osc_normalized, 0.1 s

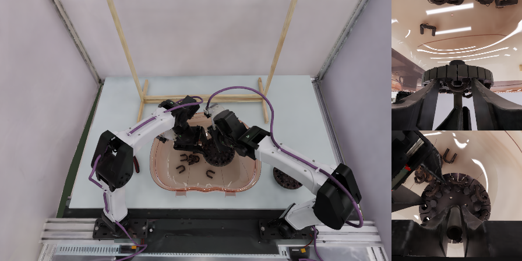R 281 -58 171, 57 36 -74, 55 -84 1, 15. L 282 -1 130, -7 -31 -95, 98 -20 0, 43. Camera -160 -7 976, 52 3 -85, 1 -100 -4

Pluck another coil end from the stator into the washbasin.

[-0.001, -0.004, -0.014, -0.006, 0.011, 0.004, 1.00, 0.003, 0.004, 0.001, -0.002, 0.007, 0.003, 1.00]
